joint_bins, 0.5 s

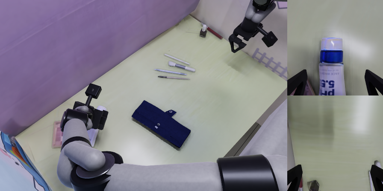R joints -64 83 -76 -91 -96 -59 6, 288 -457 153, 0 -1 -100, 0 100 -1, 88. L joints -70 32 -95 -64 55 10 -32, 505 140 75, 19 -45 -87, -92 -40 0, 76. Camera 103 303 889, 35 -37 -86, -72 -69 0

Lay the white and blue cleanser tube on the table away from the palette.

128 128 128 128 128 128 128 255 129 128 129 128 128 128 128 220
